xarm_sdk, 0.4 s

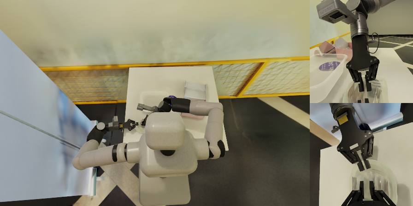R 289 147 74, -16 63 -76, 92 -17 -34, 11. L 290 193 67, 15 -97 -17, -99 -15 -1, 7. Camera -163 47 1290, 46 0 -89, -4 -100 -2
right.set_servo_cartesian([289.0, 147.2, 74.1, -156.0, -33.6, 65.5])
right.set_gripper_position(134)
left.set_servo_cartesian([289.6, 193.0, 66.8, -177.7, -80.2, -83.7])
left.set_gripper_position(79)

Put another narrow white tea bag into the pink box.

right.set_servo_cartesian([286.4, 148.9, 67.3, -161.3, -34.3, 68.9])
right.set_gripper_position(130)
left.set_servo_cartesian([287.7, 193.6, 63.6, -179.9, -79.7, -81.7])
left.set_gripper_position(85)
